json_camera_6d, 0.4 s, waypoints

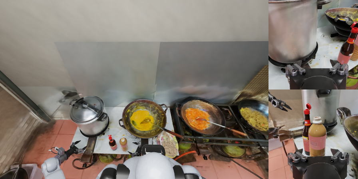R -37 550 1134, -81 -4 59, 48 -63 61, 90. L -468 499 1100, 44 -12 89, 86 35 -37, 90. Camera 1382, -2 -69 -73
{"right": {"position": [-0.037, 0.550, 1.134], "rotation": [-0.346, -0.773, -0.531, 0.477, -0.632, 0.611], "gripper": 0.090}, "left": {"position": [-0.468, 0.499, 1.100], "rotation": [0.266, -0.929, -0.258, 0.860, 0.349, -0.373], "gripper": 0.090}}

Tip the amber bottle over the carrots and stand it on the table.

{"right": {"position": [-0.049, 0.549, 1.151], "rotation": [-0.325, -0.760, -0.562, 0.490, -0.644, 0.588], "gripper": 0.090}, "left": {"position": [-0.468, 0.499, 1.100], "rotation": [0.266, -0.929, -0.258, 0.860, 0.349, -0.373], "gripper": 0.090}}
